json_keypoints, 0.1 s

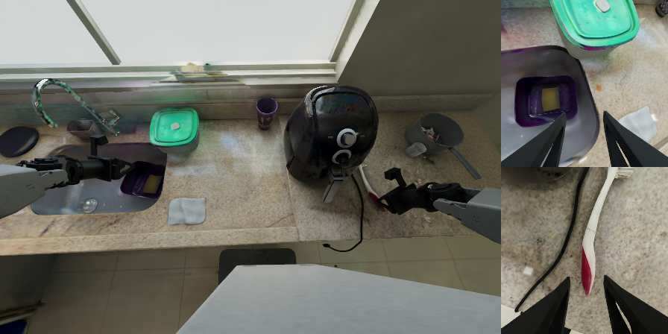R 336 -439 58, 25 11 -96, 42 -91 0, 43. L 447 487 124, 46 -38 -80, -29 -92 27, 47. Base. Head 0 65. Camera 164 61 736, 41 -2 -91, -1 -100 1
{"right": {"points": [305.7, -452.1, 173.6, 322.4, -410.4, 58.0, 348.6, -467.5, 58.3]}, "left": {"points": [391.6, 531.9, 220.2, 437.6, 456.1, 132.8, 456.7, 517.3, 115.1]}, "base": [0.0, 0.0, 0.000], "head": [0.000, 1.137]}

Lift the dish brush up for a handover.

{"right": {"points": [306.5, -451.0, 167.7, 323.0, -409.0, 52.0, 349.6, -466.9, 52.3]}, "left": {"points": [391.5, 532.0, 220.1, 437.4, 455.8, 132.8, 456.8, 517.9, 114.8]}, "head": [0.000, 1.139]}
